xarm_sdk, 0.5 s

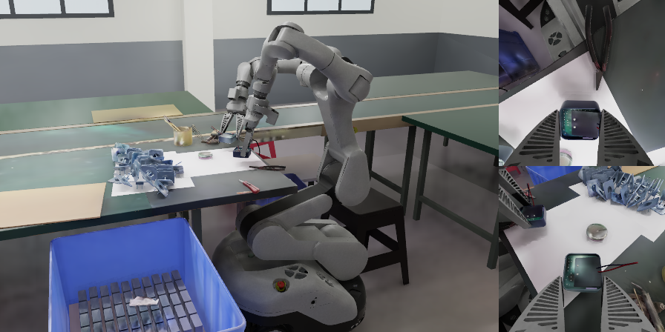R 287 -396 68, 41 45 -80, 74 -67 0, 70. L 297 -151 65, 22 -13 -97, 51 86 0, 72. Camera 921 1627 682, -32 -88 -34, -94 34 0
right.set_servo_cartesian([287.1, -395.8, 67.6, 179.9, -37.3, 48.2])
right.set_gripper_position(497)
left.set_servo_cartesian([296.9, -151.3, 64.9, 180.0, 14.9, 149.6])
left.set_gripper_position(507)

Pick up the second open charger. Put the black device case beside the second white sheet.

right.set_servo_cartesian([318.5, -345.8, 90.5, 175.3, -39.7, 55.8])
right.set_gripper_position(388)
left.set_servo_cartesian([403.9, -74.2, 67.4, 180.3, 14.9, 129.1])
left.set_gripper_position(388)
